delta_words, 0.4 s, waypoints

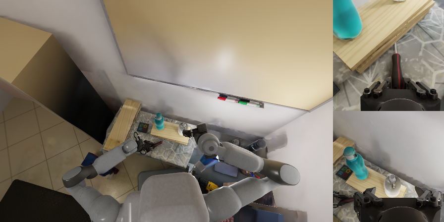R 135 984 353, -15 82 55, 96 0 26, 89. L -118 1323 328, 52 82 25, 44 0 -90, 25. Camera 1342, -1 90 43, 100 2 0

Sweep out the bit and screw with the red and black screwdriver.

L left 7 down 3 away 16 cw 13 tipleft 1 close 25
